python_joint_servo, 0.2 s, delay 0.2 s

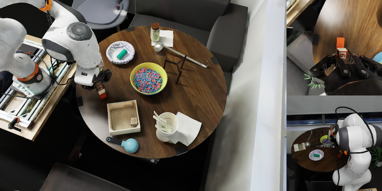R joints 4 -17 0 -148 -2 130 41, 413 28 79, -3 -1 -100, 59 81 -3, 30. Camera 738 -277 817, -15 41 -90, 93 36 1
arm.servo_j([0.070, -0.295, 0.002, -2.579, -0.029, 2.268, 0.716])
arm.gripper.move(0.030)

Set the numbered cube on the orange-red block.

arm.servo_j([0.076, -0.308, 0.001, -2.652, -0.010, 2.351, 0.721])
arm.gripper.move(0.000)
